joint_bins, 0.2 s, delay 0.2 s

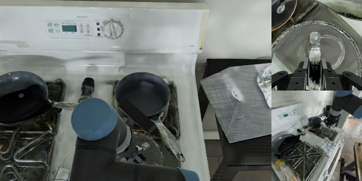R joints -187 -83 120 -144 -103 38, 532 18 144, 24 -25 -94, -72 -69 -1, 15. Camera 170 24 875, 61 -2 -79, 0 -100 2

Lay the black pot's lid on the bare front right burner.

123 138 132 114 129 123 0
